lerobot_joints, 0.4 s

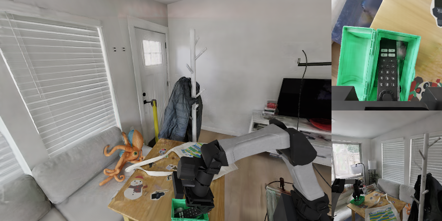R joints 31 121 104 -60 -1 -4, 360 219 75, 20 13 -97, 57 -82 1, 34. Camera 282 579 621, 49 -79 -36, -86 -51 -6
{"j1.pos": 31.4, "j2.pos": 120.6, "j3.pos": 103.8, "j4.pos": -59.5, "j5.pos": -0.6, "j6.pos": -3.6, "grip.pos": 45}

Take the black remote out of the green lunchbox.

{"j1.pos": 30.4, "j2.pos": 97.0, "j3.pos": 77.9, "j4.pos": -36.2, "j5.pos": -2.2, "j6.pos": -3.4, "grip.pos": 31}
